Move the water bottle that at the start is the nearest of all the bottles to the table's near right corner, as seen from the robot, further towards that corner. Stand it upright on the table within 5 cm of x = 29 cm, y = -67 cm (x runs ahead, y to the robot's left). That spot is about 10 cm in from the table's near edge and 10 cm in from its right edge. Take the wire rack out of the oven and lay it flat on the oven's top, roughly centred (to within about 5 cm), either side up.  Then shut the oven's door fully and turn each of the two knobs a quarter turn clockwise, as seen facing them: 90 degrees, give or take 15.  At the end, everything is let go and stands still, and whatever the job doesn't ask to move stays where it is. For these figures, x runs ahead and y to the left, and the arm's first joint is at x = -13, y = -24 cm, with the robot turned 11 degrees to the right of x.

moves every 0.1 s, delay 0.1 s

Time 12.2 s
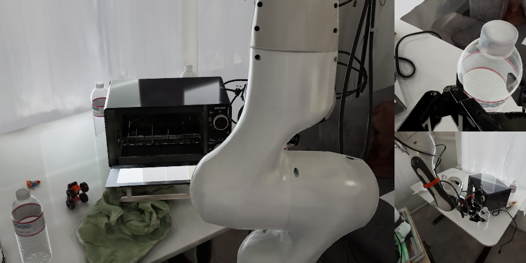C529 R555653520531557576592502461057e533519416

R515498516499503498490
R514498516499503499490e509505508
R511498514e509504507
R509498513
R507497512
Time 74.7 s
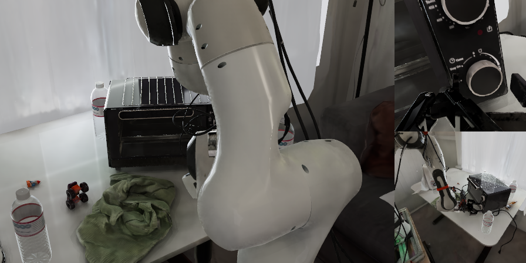C529 R516670530509525596596524485062e501540434

R500498499500500500460
R500498499500500500460
R501498499500500500460
R501498499500500500460
R501498499500500500460
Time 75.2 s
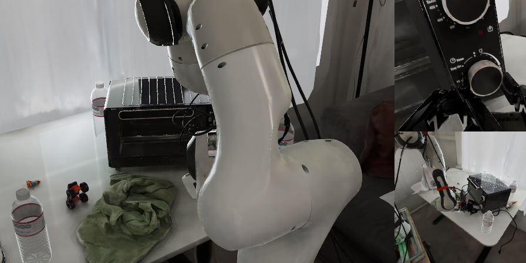C529 R516670530509525596596524485043e501540435

R501498499
R501498499
R501498499
R501498499
R501498499502505522490
R501498499504511543490
R501498499506515561490
R501498499507517570490
R501499499508518573490
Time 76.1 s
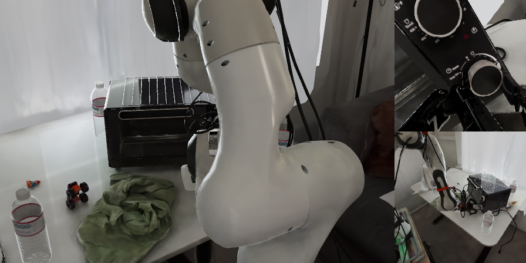C529 R516670530510526596571566475044e505539435

R502499499509518574490e520499505
R502499499509518575490e517500505
R502500500509519575490
R501500500507513554490
R501500500505507533490
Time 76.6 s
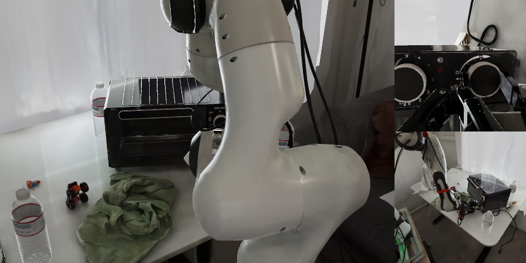C529 R516670530510526596489596475042e512538437

R501501501503503517490
R501501501503501509490
R501501501502500506490
R501501501502500505490
R501501501502500503490
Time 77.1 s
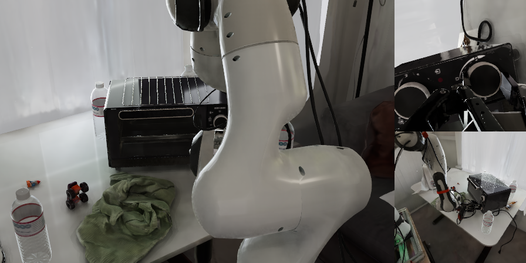C529 R516670530509526596476594477042e514538437

hold
hold
hold
hold
hold
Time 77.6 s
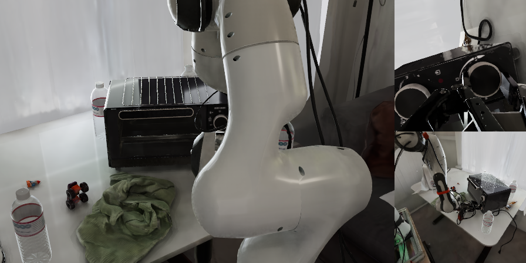C529 R516670530509525597474594478042e514538437

hold
hold
R501501501500500500523
R501501501500500500523
R501501501500500500523
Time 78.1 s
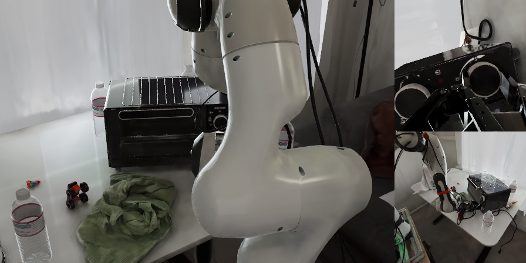C529 R517669530509523597474594480049e514538438

R499504500498500500515
R495505499498499500506
R493505498
R493505498
R493505498
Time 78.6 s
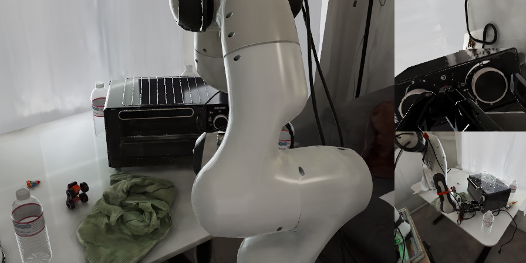C529 R518669531510523597474595480065e515538438

R494504499
R497503500
hold
hold
R500497489
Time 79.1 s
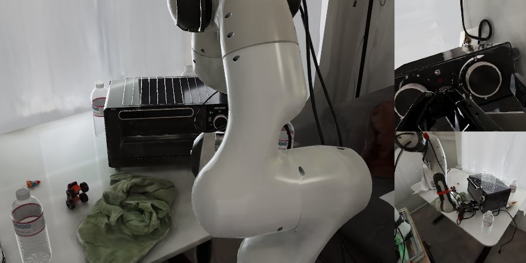C529 R516670530509525597474594478065e514538437

R499493476
R497481461
R496465451
R497452452e500456453
R499444455503502500500e504452446
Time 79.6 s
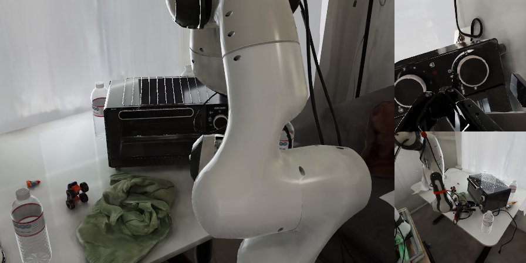C529 R514668520507527596475594475065e513534433

R502453467503502500500
R504465477503503500500
R507478485502503500500
R508487491501503500500
R508491493501503499500
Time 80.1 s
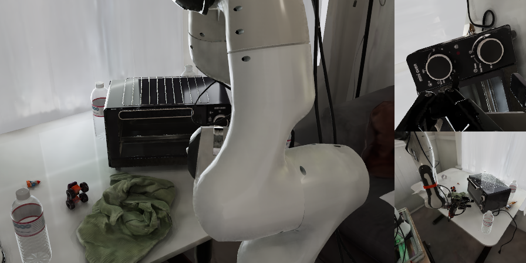C529 R513658514506526596474594477065e514525424

R507492494501503499500
R505492495
R502492497
R501494498
R501496500
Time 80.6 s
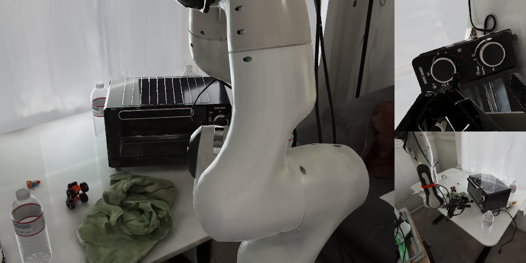C529 R514657512509525596473594478065e514524422

hold
hold
hold
hold
hold
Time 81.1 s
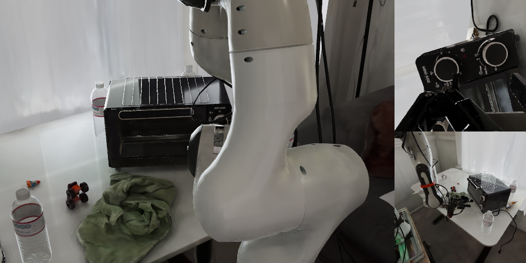C529 R515656512509525596474594478065e515524422

hold
hold
hold
hold
R500502500
R500502500
R500502500
R500502500
R500502500
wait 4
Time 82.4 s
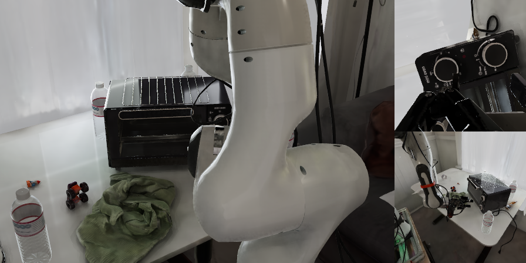C529 R515656512509525596475594478065e514524422

hold
hold
hold
hold
hold
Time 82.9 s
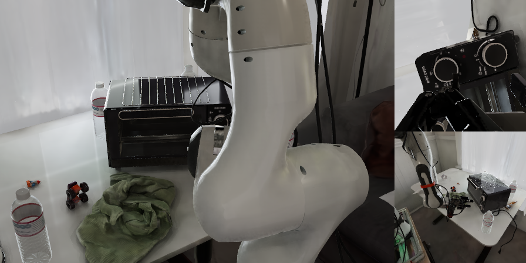C529 R515656512509525596475594478065e514524422

done
